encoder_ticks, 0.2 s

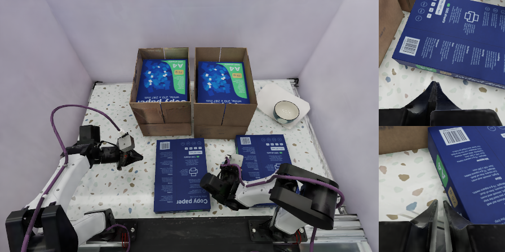R joints 61 94 24 9 74 53, 248 -175 34, 91 -34 -25, -32 -94 12, 10. L joints 8 69 41 -41 62 67, 239 198 128, 28 -86 -44, -95 -31 0, 0. Camera -80 -1 851, 54 1 -84, 0 -100 -2
2745,3112,2321,2150,2890,2651,10,2138,2836,2511,1587,2757,2808,0

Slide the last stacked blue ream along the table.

2745,3113,2325,2141,2885,2649,10,2138,2836,2511,1587,2757,2808,0
